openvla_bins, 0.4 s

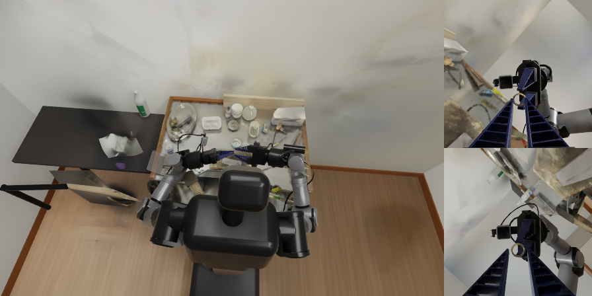R 72 22 1197, -92 -16 36, -6 96 27, 29. L 49 21 1201, 96 -26 -12, -5 27 -96, 19. Camera 1240, 1 -49 -87

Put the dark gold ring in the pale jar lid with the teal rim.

128 128 128 128 128 128 11 128 128 128 128 128 128 19
